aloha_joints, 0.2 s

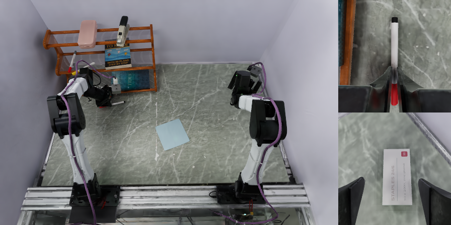R joints -3 118 69 21 27 14, 531 -403 78, 76 -50 -42, -55 -84 0, 83. L joints 9 132 101 -52 35 83, 467 303 18, 18 -56 -81, -97 -25 -5, 9. Camera -135 4 952, 50 -1 -86, -1 -100 1
[0.153, 2.312, 1.764, -0.903, 0.610, 1.443, 0.10, -0.051, 2.068, 1.198, 0.369, 0.469, 0.246, 0.91]

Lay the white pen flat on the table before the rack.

[0.157, 2.228, 1.737, -0.958, 0.608, 1.431, 0.00, -0.051, 2.068, 1.198, 0.369, 0.469, 0.246, 0.91]
